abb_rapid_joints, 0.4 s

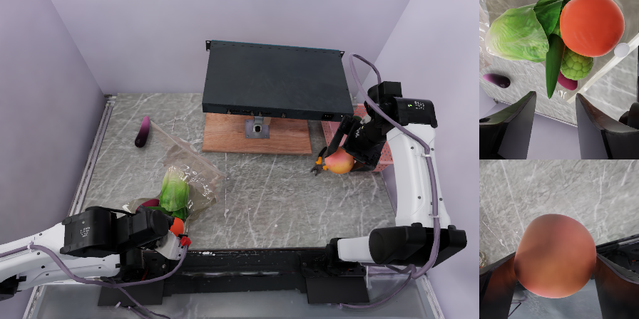R joints -5 80 93 -87 -5 26, 239 -296 255, 30 6 -95, -47 -86 -20, 74. L joints -75 37 46 -78 -20 39, 100 229 157, 42 -25 -87, -83 29 -48, 42. Camera -122 8 855, 52 -3 -86, -2 -100 2
T_ROB_R: MoveAbsJ [-5.2,80.0,93.0,-86.5,-4.7,26.0], vmax, fine, tool0;
T_ROB_R: g_MoveTo 74.0;
T_ROB_L: MoveAbsJ [-75.4,37.1,46.1,-78.3,-19.9,39.0], vmax, fine, tool0;
T_ROB_L: g_MoveTo 42.3;

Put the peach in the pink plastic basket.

T_ROB_R: MoveAbsJ [-20.0,99.3,110.3,-82.2,-0.4,27.7], vmax, fine, tool0;
T_ROB_R: g_MoveTo 33.3;
T_ROB_L: MoveAbsJ [-75.3,39.1,44.8,-77.7,-21.4,39.6], vmax, fine, tool0;
T_ROB_L: g_MoveTo 41.6;
